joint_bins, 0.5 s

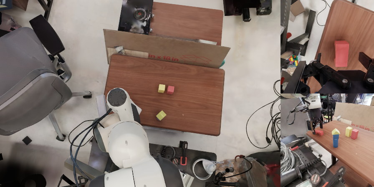R joints 21 30 1 -133 -6 163 97, 466 201 29, 0 0 -100, 93 37 0, 88. Camera 314 94 1239, 20 4 -98, 18 -98 0

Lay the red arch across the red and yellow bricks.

129 128 128 128 128 128 128 255
